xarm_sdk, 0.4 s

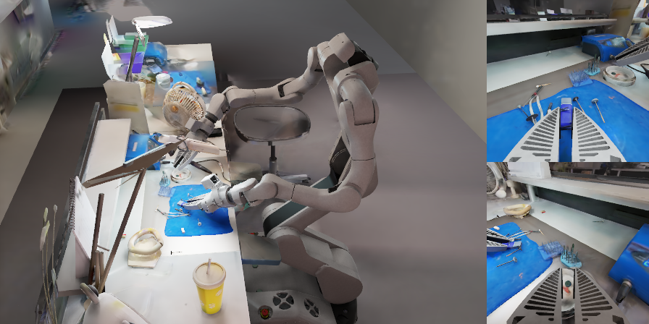R 621 -160 56, 60 54 -59, 67 -75 0, 20. L 582 64 22, 70 -49 -52, -58 -82 0, 21. Camera 516 1569 1246, -8 -82 -56, -99 10 0
right.set_servo_cartesian([621.1, -160.0, 56.0, -179.7, -54.1, 41.5])
right.set_gripper_position(143)
left.set_servo_cartesian([581.5, 64.0, 22.0, -180.0, -58.8, -35.4])
left.set_gripper_position(146)

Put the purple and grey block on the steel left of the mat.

right.set_servo_cartesian([613.9, -150.0, 55.1, -179.7, -53.4, 41.5])
right.set_gripper_position(153)
left.set_servo_cartesian([581.7, 62.3, 26.6, -179.5, -54.2, -35.8])
left.set_gripper_position(105)
